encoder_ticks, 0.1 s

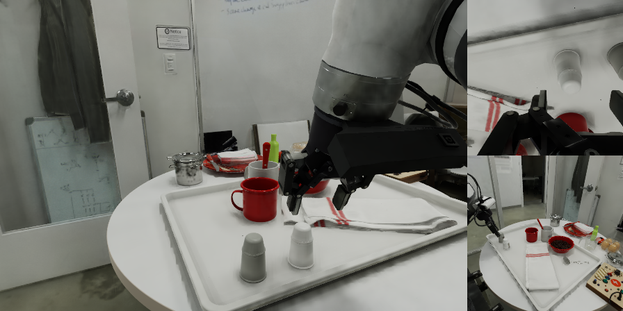R joints -65 -18 103 -160 -6 177 66, 384 212 129, 35 -10 -93, 31 95 2, 66. Camera 117 497 310, 85 -46 -26, -48 -87 -3
1308,1844,3223,228,1981,4057,2795,66

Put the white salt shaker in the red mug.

1238,1803,3298,244,1986,4078,2816,66
